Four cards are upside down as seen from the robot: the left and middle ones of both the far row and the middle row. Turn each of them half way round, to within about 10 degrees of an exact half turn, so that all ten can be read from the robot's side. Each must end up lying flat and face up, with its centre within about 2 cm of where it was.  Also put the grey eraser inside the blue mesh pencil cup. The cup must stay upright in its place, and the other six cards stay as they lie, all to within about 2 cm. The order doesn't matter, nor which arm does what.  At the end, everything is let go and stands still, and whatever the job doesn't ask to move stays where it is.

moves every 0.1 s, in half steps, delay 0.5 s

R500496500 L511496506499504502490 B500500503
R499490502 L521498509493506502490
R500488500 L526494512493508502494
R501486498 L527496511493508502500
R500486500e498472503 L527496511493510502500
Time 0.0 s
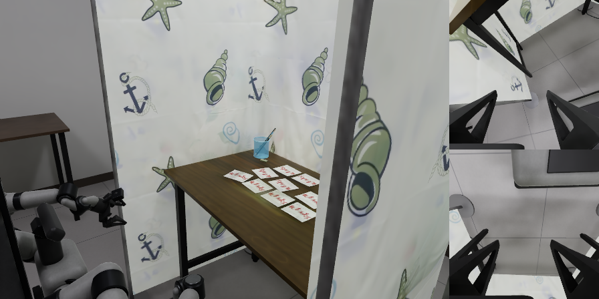C520 R467734448500600498441502581089e458665366 L398674532563561548526541413089e291644485

R500490500e499474504 L520496507493506502500
R508486503 L520496507493506502489
R510486503 L524496511493508502489
R505486504 L527494513493508502493
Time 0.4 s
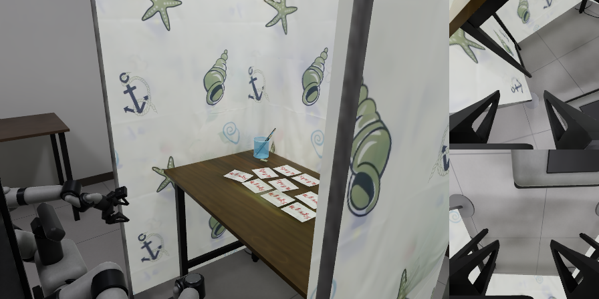C520 R467733448500600498441502581089e458664366 L402673534563563545522541411079e294640487

R503486502 L527494513493508502500
R503486500e496474502 L529494512493508502500
R503488500e495474504 L518498509494506501500
R508486503 L517490508496506502489
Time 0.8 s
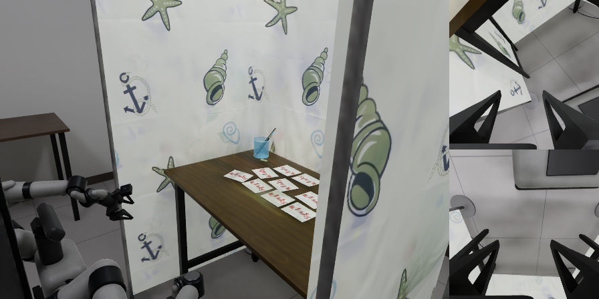C520 R466731448500600497441502580089e457660366 L406673536564566540517538409071e297635490

R508486503 L517484508494506501489
R502490501 L520478513496506502494
R500490500 L519484512495506504500e523478503
R499490502 L520480510496506502500e523476503
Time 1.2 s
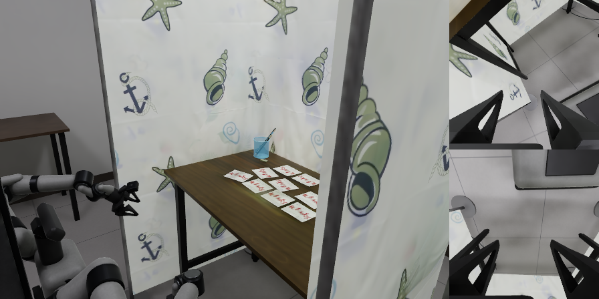C520 R466729447499600497441502581089e457658367 L411671538564569534511535407067e302630494

R499488502 L521474509497506500500
R499488502e496478505 L522476504494506501500
R500490500e494476505 L521476509494506501489
R506486505 L520482507494506501489
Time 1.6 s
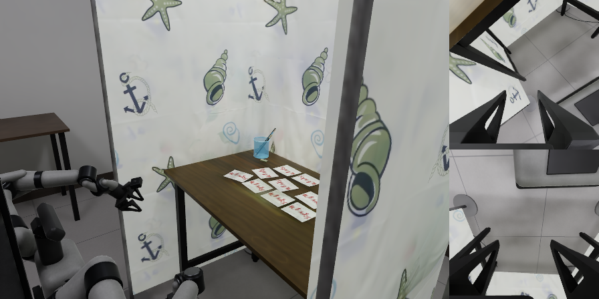C520 R467728448501600497441503581089e457656367 L414668540564571529506533406056e305627496

R506484509 L520484510496506502494
R499488504 L520482510495506504500
R498490503 L520480513495506504500
R499490502 L519480512496506502500
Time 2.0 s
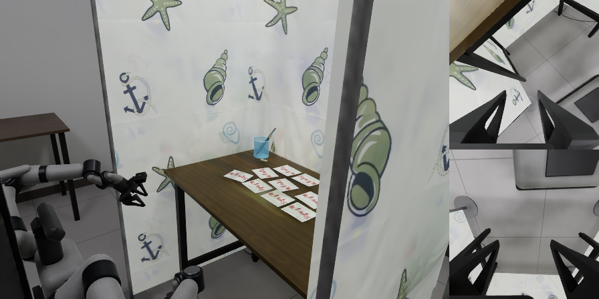C520 R466727447499600496442502581089e456653367 L418664542564572525502531405053e310623497

R499490502 L516484512496506502500
R499488502 L511478506495506504489
R500486500e495480504 L506472499495508504489
R503484500e492478504 L502470497495508504494
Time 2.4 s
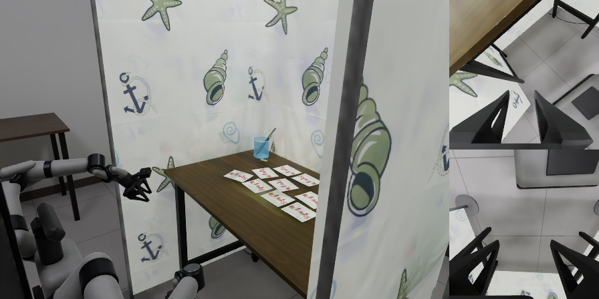C520 R467725447500600497441503581089e455651367 L422660544564574520497528404044e314621499

R505480504 L501472498495508504500
R503482510 L501472498495508504500
R498486503 L501470498495508504490
R499486502 L501468498495508504490
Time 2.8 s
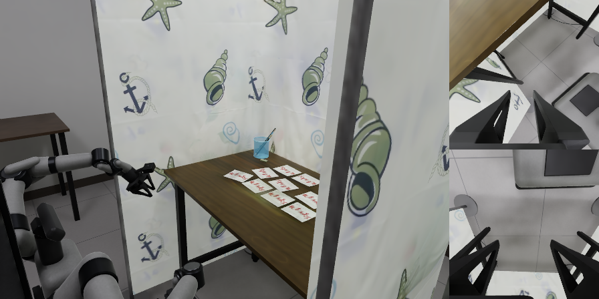C520 R466723447500600497441502581089e455651367 L425656545564576514492525404037e318618500

R502486501 L501466498495508504494
R502486501 L501468496495508504500
R503486500 L501470496496506502500
R504486498 L501470496496506502489
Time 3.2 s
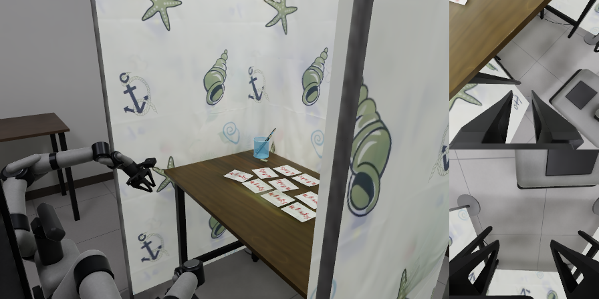C520 R467721447500600497441503581089e454648368 L426651544562578507485521403031e320617501

R504484498 L501468496495508504489
R504484498e492480504 L501466496495508504493
R504484498e492480504 L502466497495508504500
R505482504 L501472498495508504500
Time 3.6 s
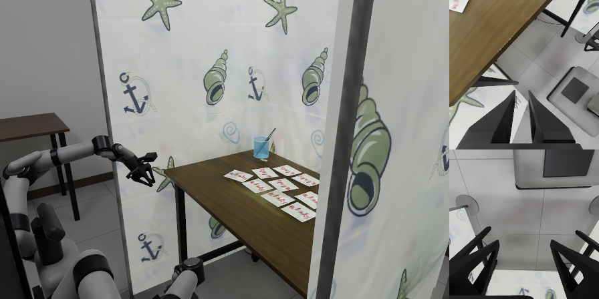C520 R466719448499600498441501581089e454647368 L426646544560580500478517404023e323615501

R501478508 L504472495494512505489
R500474503 L504472491490518507489
R502478504 L505480494492514504500
R504480501 L505482494492514504500
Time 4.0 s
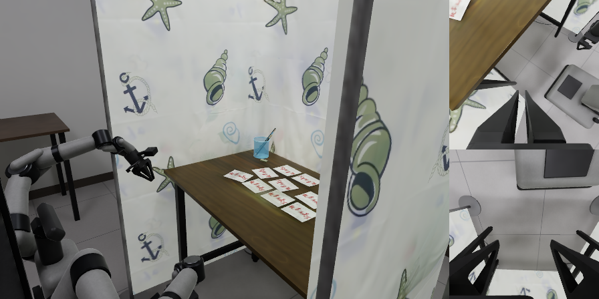C520 R467717446499600496442503581089e453645368 L427640543558581494472513405011e325614501

R504478498 L505478494490516507500
R504480498 L506480495494512505500
R504478498 L508482493494514505500
R502476497 L504478491490520507500
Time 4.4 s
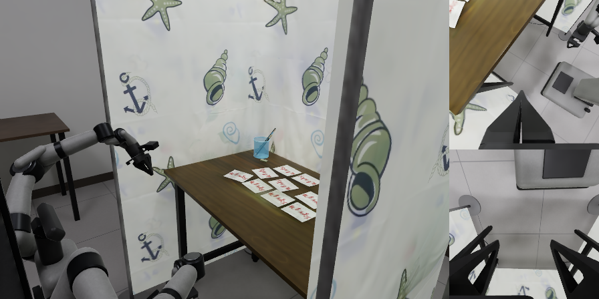C520 R467713447499600498441501581089e452643368 L427634541554583485464507407000e330612501

R504478498 L504480495492514504500
R507478498e490482503 L502484497491514506500
R505474496e492466504 L498476499490518507500
R503466502 L500472500490518503500
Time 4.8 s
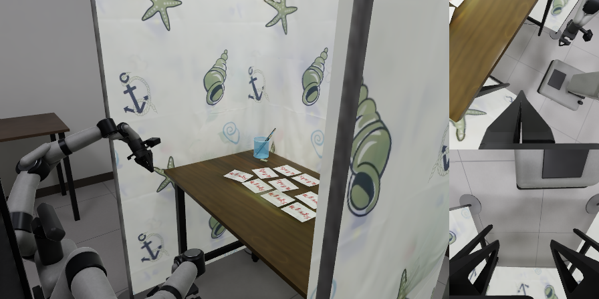C520 R467710447499600498441501581089e451641368 L428630540549584476455501411000e334611502

R500472507 L500476500492514507500
R498472503 L500472497493512502500e515432484
R495482504 L498472496495510504500e513434490
R494486505 L500464493495508504500
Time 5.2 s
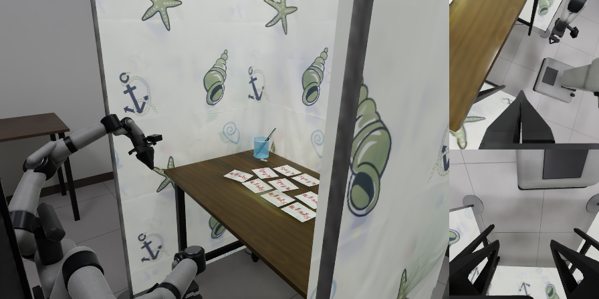C520 R468707446500600497442502581089e450639368 L429626539543584466445494417000e339609504

R491480506 L501462496498504503500
R489470504 L501460496
R495474506 L498478496
R495476506 L497478498
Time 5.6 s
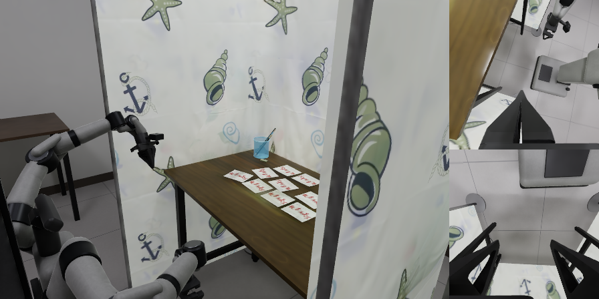C520 R469703445502600497442503581089e450632368 L428626540536583458439487422000e343601503

R496474505 L497476498
R496480505 L497480500
R496478505 L497476500
R498476503 L497472500
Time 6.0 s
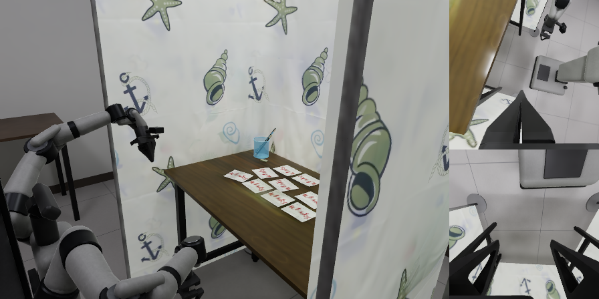C520 R469699445501600497441503581089e451625368 L429619539535583457437487423000e344593503

R496480505 L497478500
R496478505 L497476500
R496474502 L498472499
R498480503 L498476499
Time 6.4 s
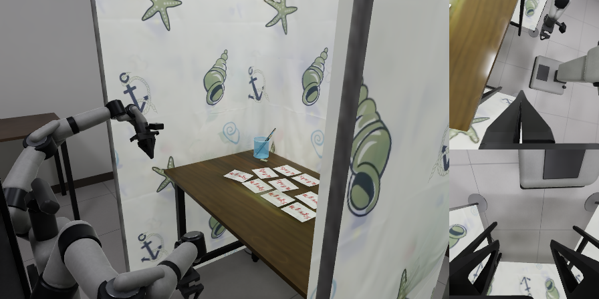C520 R469696445501600497441503581089e452621368 L429615539535584457437487423000e344589503

R498478503 L498474499
R498476503 L498470499
R496480502 L500474497
R496478502 L501472498
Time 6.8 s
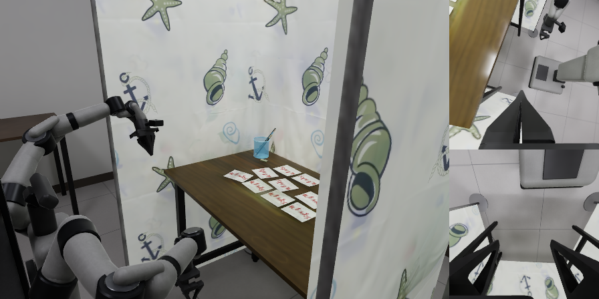C520 R469692445501600497441503581089e452618368 L429612539534584457437486424000e344585503

R499476502 L500470500
R496480502 L500476500
R496478502 L498474499
R497476500 L498470499
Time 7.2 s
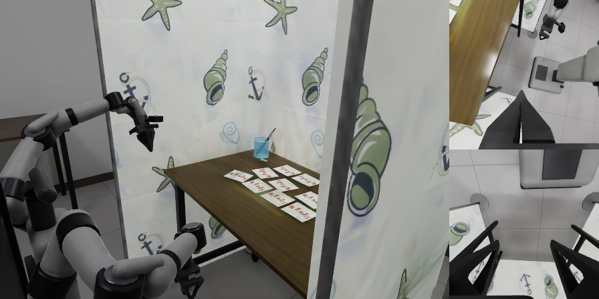C520 R469689445501600497441503581089e452614368 L429608539534583457437486424000e344581503

R497480500 L500476500
R497478500 L500474500500500500514
R497476500 L500470500500500500506
R497482500 L500474500498500499505
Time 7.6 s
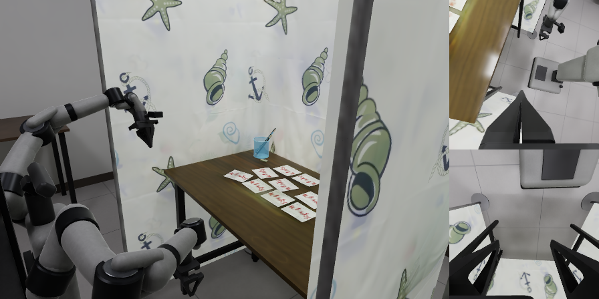C520 R469685445501600497441503581089e452610368 L429604539534583456437486424000e344577503

R497478500 L500474500
R498476499 L498470499
R497480500 L501476498
R497478500e498466503 L501472498
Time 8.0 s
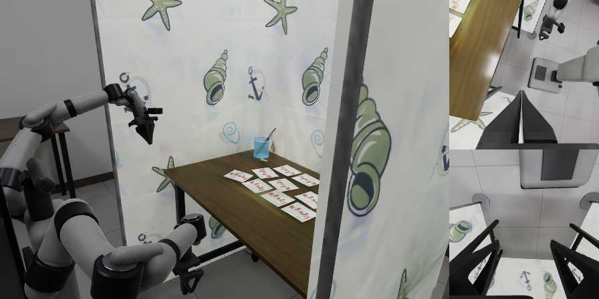C520 R469682445501600497441503581089e452606368 L429600539534583456437486424004e344573503

R498476499e498464503 L500470500
R505474504 L500476500
R507468508 L500474500
R502472504 L500470500
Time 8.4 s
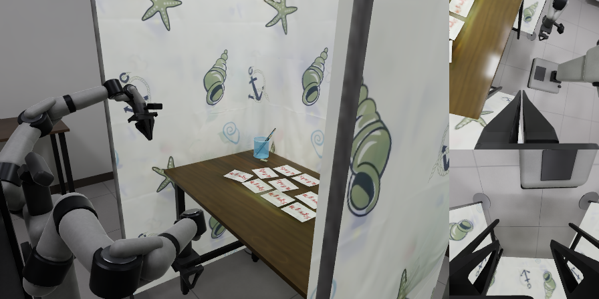C520 R470678445501600497441503581089e452602368 L429596539534583456437486424003e344569503

R502478504 L500476500
R501476506 L500474500
R500474503 L500470500
R500478503 L500476500
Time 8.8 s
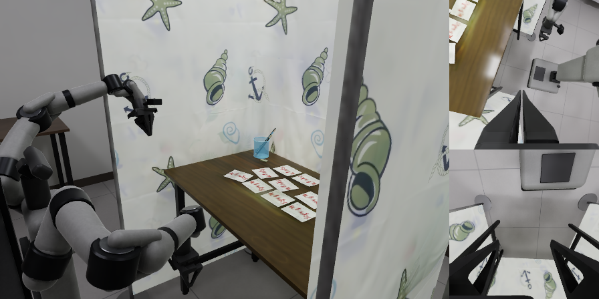C520 R469675444500600497441503581089e451597368 L429592539534583456437486424003e344565503

R500476503 L500474500
R499474502 L500472500
R499480502 L501478498
R500478500 L500474500
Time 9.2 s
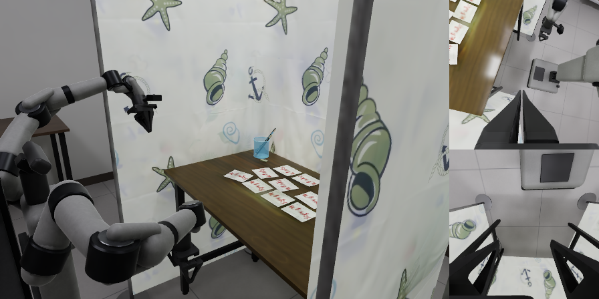C520 R469671444500600497441503581089e451593368 L429588539534583456437486424003e344561503

R500476500 L500470500
R499480502 L500476500
R499478502 L500474500
R500474500 L500470500
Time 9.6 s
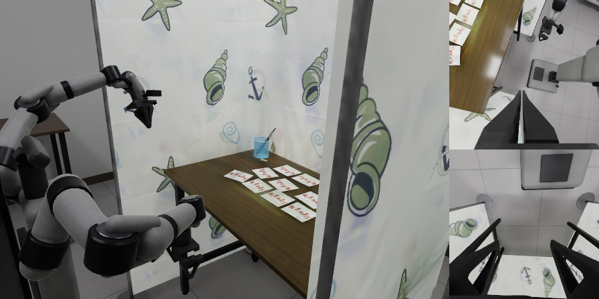C520 R469667444501600497441503581089e451589368 L429584539534583456437486424003e344557503

R500480500 L501476498
R500478500 L500474500
R500476500 L500470500
R500480500 L500476500
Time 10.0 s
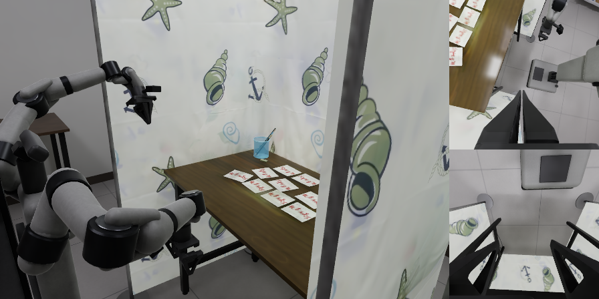C520 R470664444501600497441503581089e451586368 L429580539534583456437486424003e344553503

R500478500 L501474498
R501476498 L501470498
R500480500 L500476500
R500478500 L500474500
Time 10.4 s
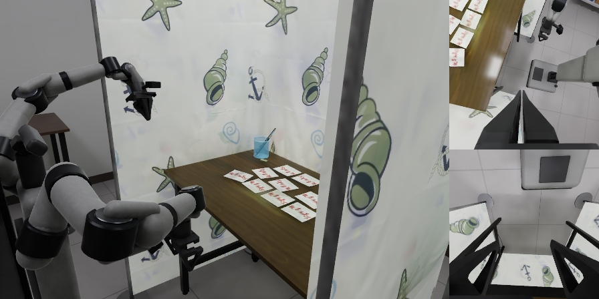C520 R470661444501600497441503581089e451582368 L429576539534583456437486424003e344549503

R500474500 L500470500
R501480498 L500476500
R501478498 L500474500
R501476498 L501470498
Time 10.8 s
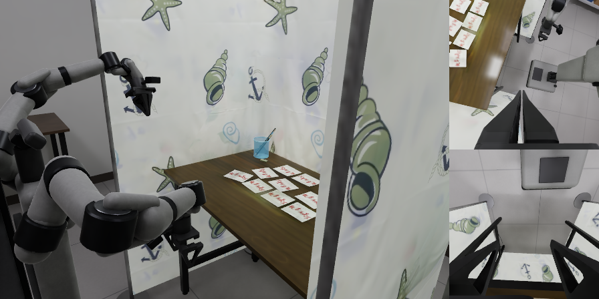C520 R470657444501600497441502581089e452578368 L429572539534583456437486424003e344545503

R500480500 L501476498
R500478500 L500474500
R501474498 L500470500
R501480498 L500476500
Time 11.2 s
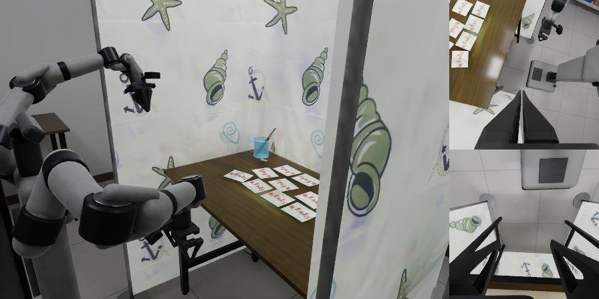C520 R470653444501600497441502581089e452574368 L429568539534583456437486424003e344541503

R501478498 L500474500
R500476497 L500470500
R500480497 L500476500
R501476498 L500474500
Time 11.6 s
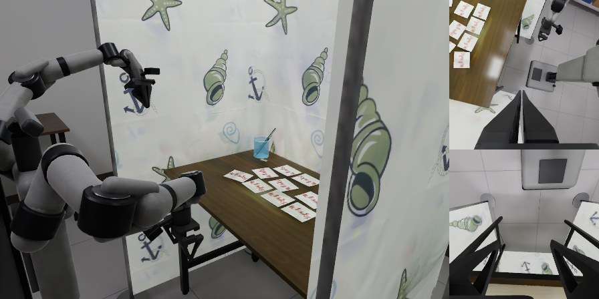C520 R470650443501600497441502581089e452570368 L429564539534583456437486424003e344537503

R500474500 L500470500
R500480500 L500476500
R500478500 L501474498
R498476499 L501472498
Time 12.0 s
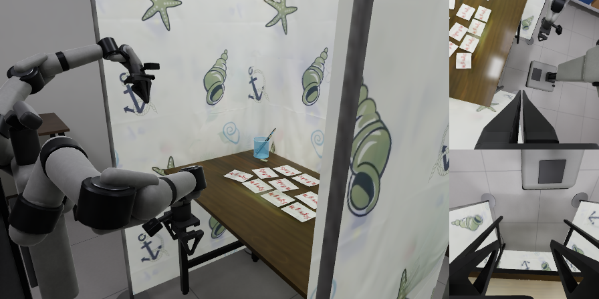C520 R470646443501600497441502581089e452566368 L429560539534583456437486424003e344533503

R500480500 L500476500
R501478498 L500474500
R501476498 L500470500
R501480498 L500476500
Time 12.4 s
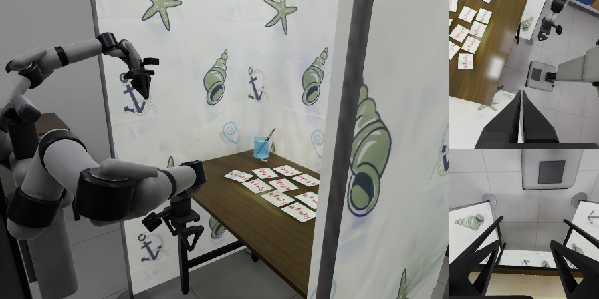C520 R470643443501600497441503581089e452562368 L429556539534583456437486424003e344529503

R498488499 L500486500
L500494500
hold
hold
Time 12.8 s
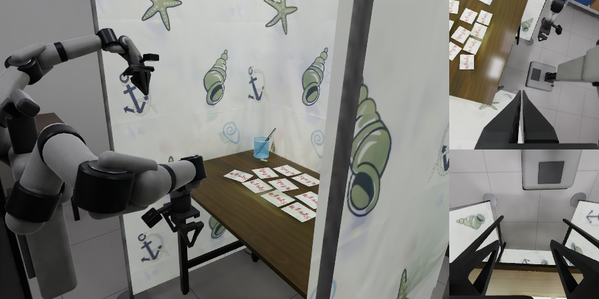C520 R471639443501600497441502581089e452559368 L429552539534583456437486424003e344525503

hold
hold
hold
hold
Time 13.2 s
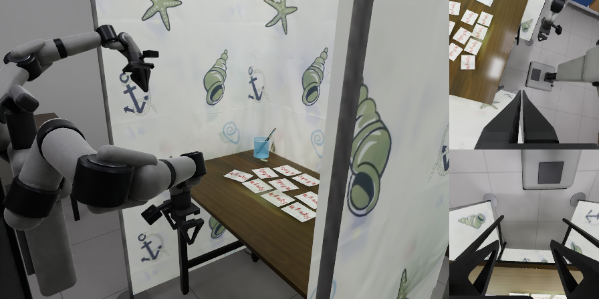C520 R471637443501600497441502581089e452557368 L429550539534583456437486424003e344523503

hold
B505500497
B510501494
B515501491
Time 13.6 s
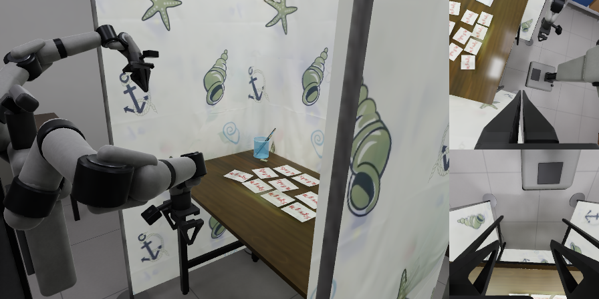C520 R470637443500600498441502581089e452557368 L429550539534583456437486424003e344523503

B518501491
B519501490
B519502490
B519502490
B520502490
B520502490
B520502490
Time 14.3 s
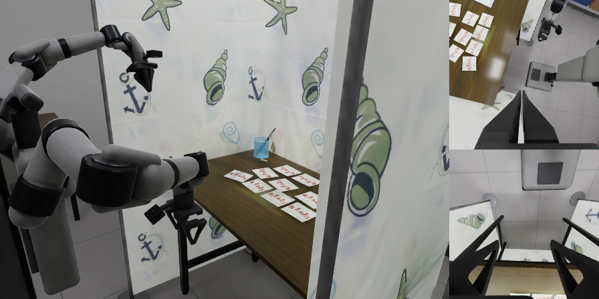C520 R473637443500600498442502581089e453557369 L433550540534583456436486425003e347523505

B520502490
B519502490
B519502490
B519502490
